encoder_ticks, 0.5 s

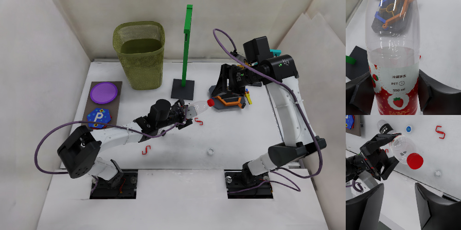R joints 18 86 113 -83 -24 23, 249 -136 339, 34 54 -77, 15 -84 -52, 50. L joints -51 79 42 21 9 25, 262 -33 175, 47 -84 -29, -86 -37 -34, 55. Camera -190 44 943, 50 -1 -87, -1 -100 0
2253,3022,3331,1098,1777,2308,50,1468,2949,2524,2287,2155,2328,55

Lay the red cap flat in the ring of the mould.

2282,3050,3385,1112,1805,2368,50,1481,2946,2461,2495,2142,2331,14
